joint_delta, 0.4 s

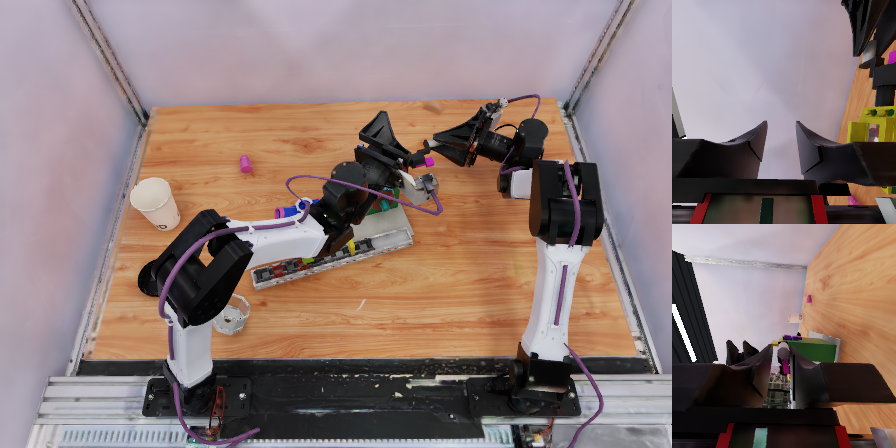R joints -6 137 80 63 -69 94, 512 -185 149, 44 90 4, 6 1 -100, 25. L joints -48 110 68 48 -15 91, 434 -58 283, 84 -53 10, 8 -7 -99, 44. Camera -179 3 955, 51 4 -86, 1 -100 -4

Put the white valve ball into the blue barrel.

R500500500500500500499 L556444474423508423501
